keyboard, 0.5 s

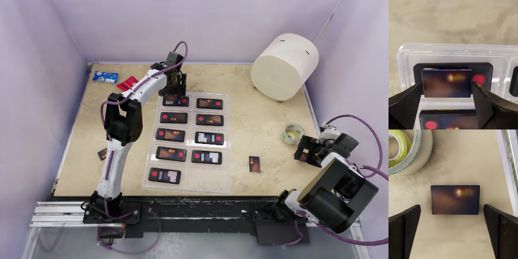R 477 833 330, 17 79 59, 95 3 -31, 87. L -93 808 631, 1 87 49, 100 1 -4, 69. Camera 859, 0 88 48, 100 -1 0

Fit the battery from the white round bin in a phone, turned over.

R> f5 x1 L> f1 x13
